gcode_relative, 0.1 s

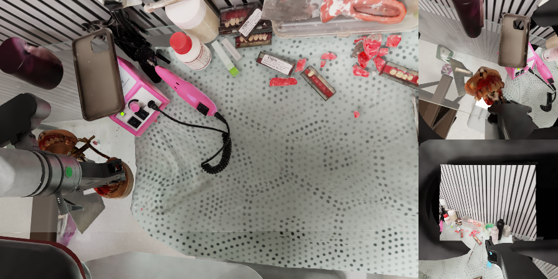R 241 -426 234, 76 29 -58, 37 -93 1, 66. L 161 193 43, 0 0 -100, 38 -93 0, 6. Camera 158 -200 727, 9 32 -94, 4 -95 -32

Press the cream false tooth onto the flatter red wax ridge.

T2 G91 G1 X-0.1 Y-0.1 Z-1.1 A0.0 B0.0 C0.1 S3.6
